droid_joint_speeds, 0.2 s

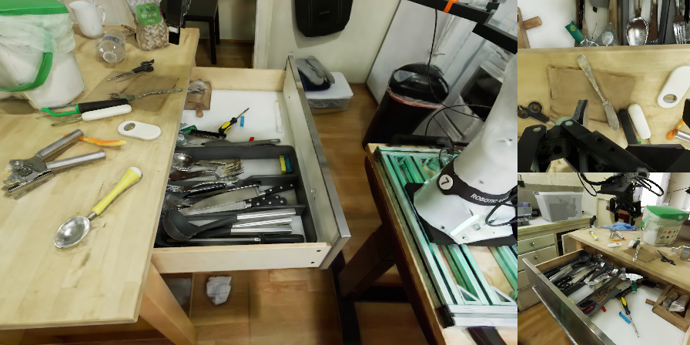R joints -15 19 -8 -93 11 125 -31, 670 -243 179, 25 2 -97, -5 100 1, 88. Camera 498 364 425, -4 -65 -76, -100 -1 6

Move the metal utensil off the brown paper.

[-0.05, 0.21, 0.04, 0.17, 0.01, 0.08, -0.05, 0.00]
